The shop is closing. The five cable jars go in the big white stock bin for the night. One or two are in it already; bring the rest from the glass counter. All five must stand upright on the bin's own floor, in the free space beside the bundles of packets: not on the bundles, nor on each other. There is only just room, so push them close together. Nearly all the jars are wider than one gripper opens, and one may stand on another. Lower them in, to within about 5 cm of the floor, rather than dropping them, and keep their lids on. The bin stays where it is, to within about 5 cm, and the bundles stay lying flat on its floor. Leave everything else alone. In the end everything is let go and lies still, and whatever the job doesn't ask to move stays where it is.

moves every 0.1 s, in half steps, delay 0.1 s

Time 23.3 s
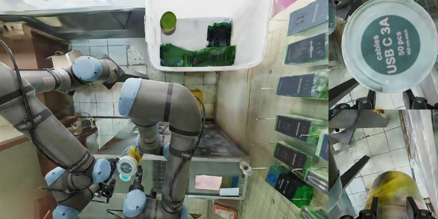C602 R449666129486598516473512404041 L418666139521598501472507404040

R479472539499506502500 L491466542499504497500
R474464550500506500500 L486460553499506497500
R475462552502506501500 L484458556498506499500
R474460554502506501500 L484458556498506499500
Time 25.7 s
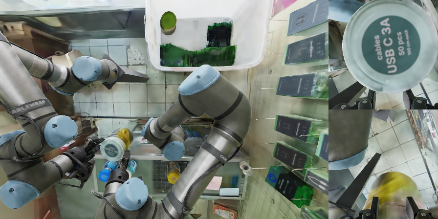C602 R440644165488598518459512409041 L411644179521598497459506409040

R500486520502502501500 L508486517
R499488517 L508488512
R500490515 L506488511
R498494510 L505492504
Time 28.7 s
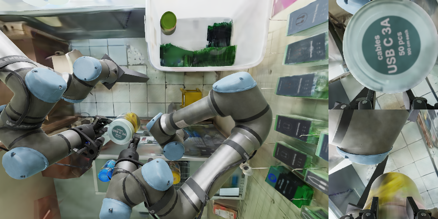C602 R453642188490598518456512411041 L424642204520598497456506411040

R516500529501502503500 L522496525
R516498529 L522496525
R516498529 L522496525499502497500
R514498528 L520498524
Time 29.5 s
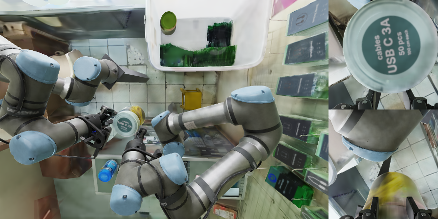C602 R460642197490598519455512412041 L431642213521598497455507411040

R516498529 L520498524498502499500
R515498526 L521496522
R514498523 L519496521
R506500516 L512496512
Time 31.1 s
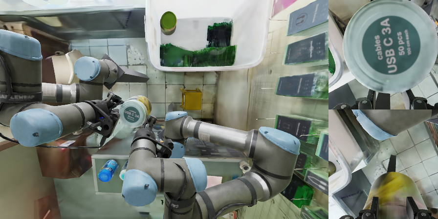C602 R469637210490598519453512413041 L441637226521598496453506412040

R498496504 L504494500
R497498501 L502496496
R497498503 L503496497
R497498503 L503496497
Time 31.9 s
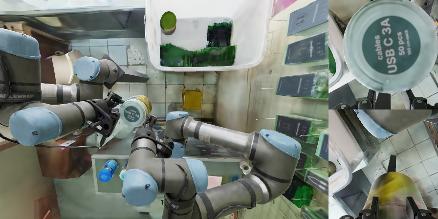C602 R469636210490598519453512413041 L441636227521598496453506412040

R497498503 L503496497
R499500506 L506498502500502500500
R502502510 L508500506
R508506517 L513504514
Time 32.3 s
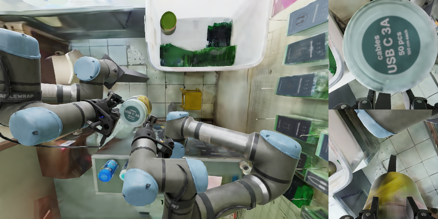C602 R470636211490598519453512413041 L441636227521598496453507412040

R513508521 L518508519
R515510526 L521510522
R515510526500502500500 L521510522499502497500
R513510525 L519508521
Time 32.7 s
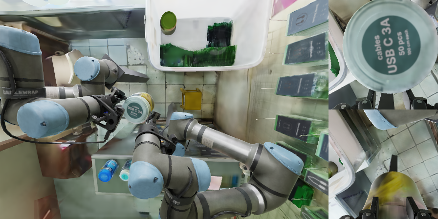C602 R472638215490598519453512413041 L444638231520598496452506412040

R514510523 L519508521
R514510523 L519508521
R516510524 L521510522
R515510526502502501500 L521510522
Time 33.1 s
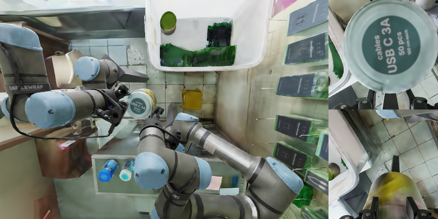C602 R476640219490598519452512413041 L447640236521598496452507413040

R515512526 L521510522498502499500
R513512525 L519508521
R513510525 L521508522
R513510525 L519510521
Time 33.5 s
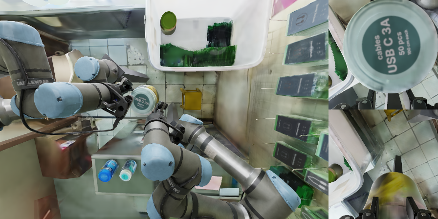C602 R479642223490598520451512414041 L451642240520598496451506413040

R516510524 L521510522499502497500
R516510524500502500500 L522510520
R516510524 L521510522
R513510525 L521510522
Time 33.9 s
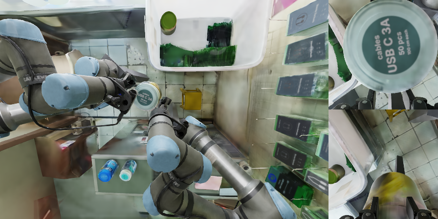C602 R482644227490598520451513414041 L454644244521598495451506413040

R513510525 L521510522500502500500
R515510526 L521510522
R515510526 L521510522
R515510526499502502500 L521510522
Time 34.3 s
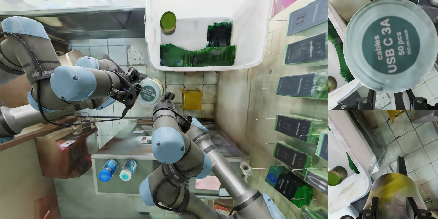C602 R485646232491598520450513414041 L457646249520598496450507414040

R513510525 L521510522498502499500
R513510525 L521510522
R513510525 L521510522
R513510525502502501500 L522510520499502497500
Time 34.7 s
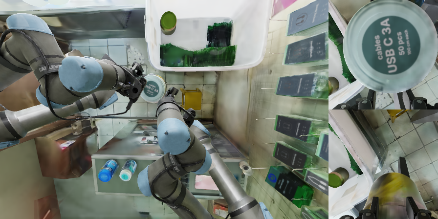C602 R488648236491598519449512415041 L461648254520598495449506414040

R513510525 L521510522
R513510525 L521510522
R513508525 L521510522498504499500
R513508525499502502500 L521510522
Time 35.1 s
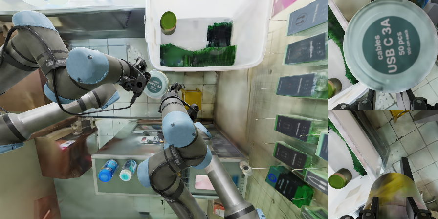C602 R492650240491598520449513415041 L464650258521598495449507414040

R512508527 L521508522
R512508527 L521508522
R512506527502502501500 L519508521499502497500
R510506526 L519508521499504497500
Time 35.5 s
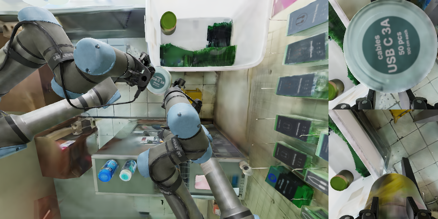C602 R495652244491598519447512416041 L467652263520598495447506415040

R510506526 L520508524
R512506527502502501500 L520510524
R512506527 L520508524500504500500
R510506526500504500500 L520508524
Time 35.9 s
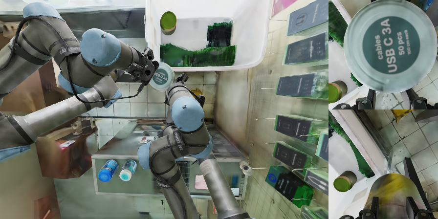C602 R497654249491598520446512417041 L470653267521598494446506416040

R510506526 L520508524
R510504526501504503500 L520506524499502497500
R512504527 L520506524499504497500
R510504526501504503500 L520506524
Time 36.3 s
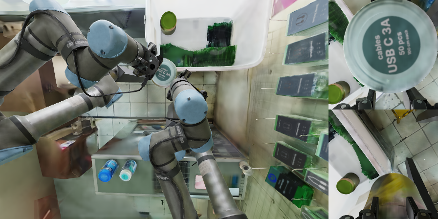C602 R500655253492598520444512418041 L473655272520598494444506417040

R512506527 L520508524498504499500
R512506527 L520506524
R511506529502502501500 L520506524499504497500
R510506528 L520504524501504498500
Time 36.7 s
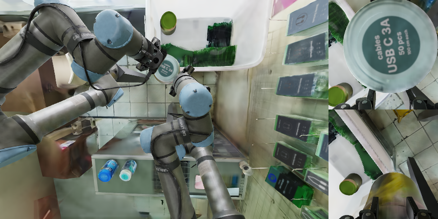C602 R503657257492598520443512419041 L476657277520598493443506418040

R510506526502504501500 L520506524
R512504527 L520506524500504500500
R511504529502504501500 L520506524
R511504529 L520504524499504497500
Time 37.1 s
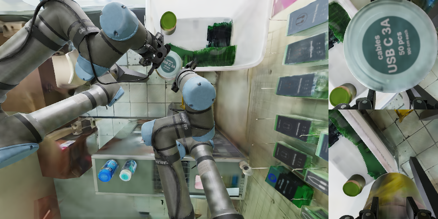C602 R506658261492598520441512420041 L479658282520598493441506419040

R510506528500504500500 L520506524499504497500
R512504527 L520506524
R512506527502504501500 L522506525500504500500
R511504529 L520506524
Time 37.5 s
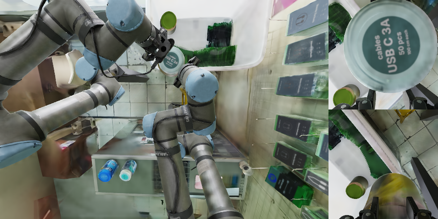C602 R508660266493598520439512421041 L482660286520598492439506421040

R510506528 L520506524501504498500
R511504529502502501500 L520506524499504497500
R512506527501504503500 L522506525
R511506529 L520506524498504499500
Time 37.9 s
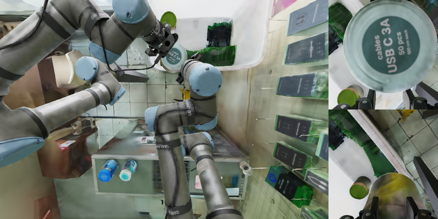C602 R511661270494598521438512423041 L486662291519598492438506422040

R510506528500502500500 L521506522
R510504528500502500500 L520504524501504498500
R511504529 L522506525499504497500
R511504529502504501500 L522506525499506497500
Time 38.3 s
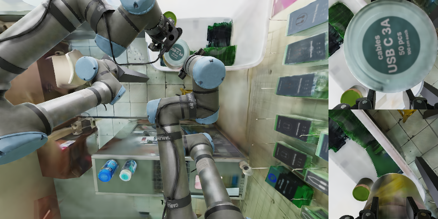C602 R514663274494598520436512424041 L489663296519598492436506423040

R511506529 L521506522
R511506529502504501500 L521504522
R511506529 L521506522501504498500
R510506528501504503500 L523506523
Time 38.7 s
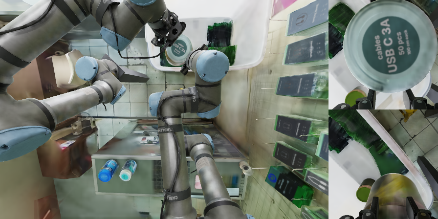C602 R516665279495598520435512425041 L492665301519598491435506424040

R510504528 L520506524498504499500
R509504530 L520506524498504499500
R511504529502502501500 L521506522
R511506529 L521508522
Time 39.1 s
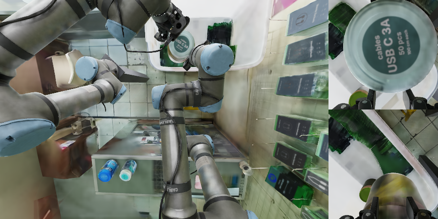C602 R519666283495598520433512426041 L495666306519598490433506426040

R511506529502504501500 L520508524501504498500
R511506529 L520508524
R511508529 L521508522
R511508529502502501500 L521510522498502499500
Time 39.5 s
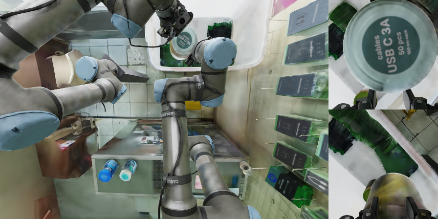C602 R522668287495598520432512428041 L498668310519598491432506427040

R510512528 L521512522
R510512528 L521512522498504499500
R510514526502502501500 L520512519
R510512526 L520512519
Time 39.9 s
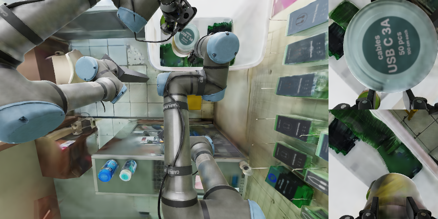C602 R524670291495598521431512429041 L501671315518598490431506428040

R510514526 L521516518
R512516527 L521518518
R510518526 L519518517
R509518526 L519518517499502497500
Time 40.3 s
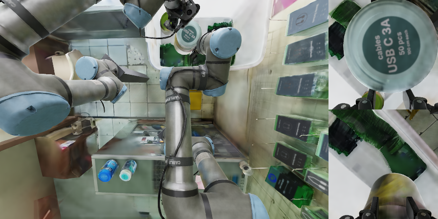C602 R527674295496598521430512429041 L504674319518598490430506428040

R509518526 L519518517
R509518524 L519518517
R511518524 L519518517
R509520524 L520520515
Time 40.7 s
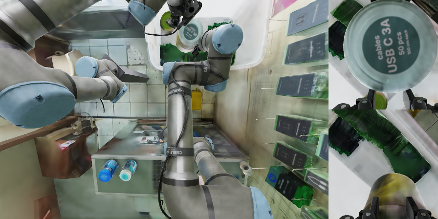C602 R530678299496598521430512429041 L507678323519598490430506429040

R509520524 L520522515
R509520524 L518520514
R509520526 L519520517
R509520526 L517520516
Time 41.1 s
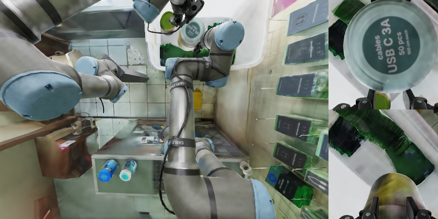C602 R532682302496598521430512429041 L509682326519598490430506429040

R509520526 L519520517
R509520524 L518520514
R509520524 L520520515
R509520524 L520520515
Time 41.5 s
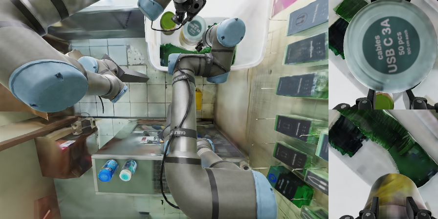C602 R535686305496598521430512429041 L512686329519598490430506429040

R509520526 L520520515
R509520526 L520520515
R509520526 L518520514
R509520526 L520520515
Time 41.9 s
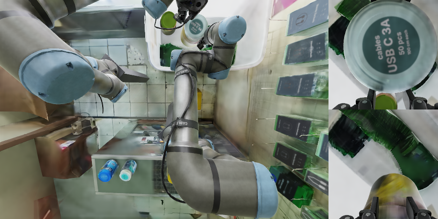C602 R538690309496598521430512429041 L514690333519598490430506429040

R509520526 L518522514
R509520524 L520522515
R509520526 L520520515
R509520526 L520520515
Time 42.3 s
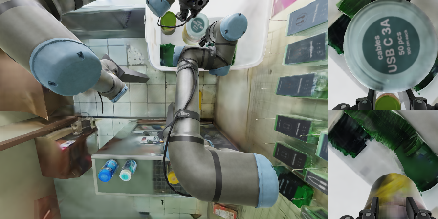C602 R540694312496598521430512429041 L517695336519598490430506429040

R509520526 L520520515
R509520526 L518520514
R509520526 L520520515
R509520526 L520520515
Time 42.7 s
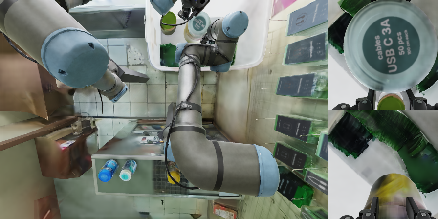C602 R543698316496598521430512429041 L520699340519598490430506429040

R509520524 L520522515
R507520525 L518522514
R507520525 L518522514
R509520526 L520520515
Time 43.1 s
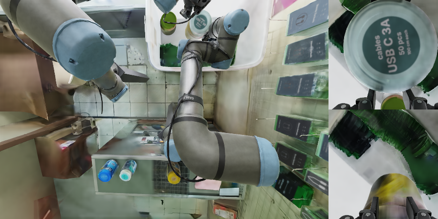C602 R545702319496598521430512429041 L522703343519598490430506429040

R509520526 L520520515
R509522526 L520520515
R509522524 L520520513
R509522524 L520520513
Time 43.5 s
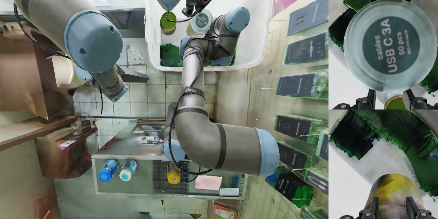C602 R548707323496598521430512429041 L525707346519598490430506429040

R509520526 L520520513
R507520525 L520522515
R507520525 L520520515
R507520525 L520522515
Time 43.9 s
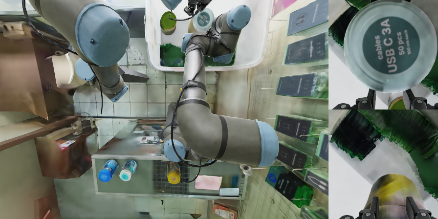C602 R551711326496598521430512430041 L527711350519598490430506429040

R509522526 L520520515
R509522526 L520522515
R507522525 L520520513
R507520525 L520520513
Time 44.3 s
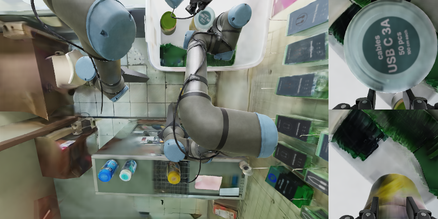C602 R553715329496598521430512429041 L530715353519598490430506429040

R507520525 L520520513
R507520525 L520520515
R507520525 L520520513
R507518525 L519518512
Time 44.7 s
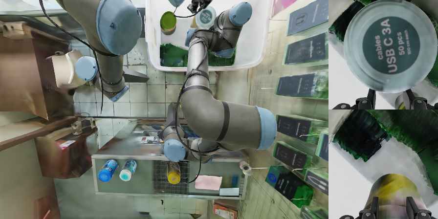C602 R556719333496598521430512430041 L532719357518598490430506429040

R506518522 L517518512
R502516520 L516516509
R503514519 L517514507
R500508515 L514508504
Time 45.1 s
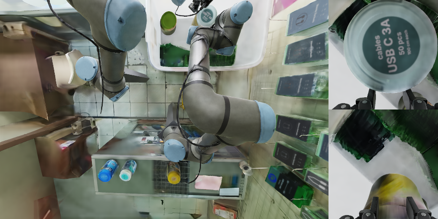C602 R558722336496598521430512430041 L535723359518598490430506429040

R499508513 L512508503
R497510512 L510508502
R498510514 L512510503
R498510514 L512508503
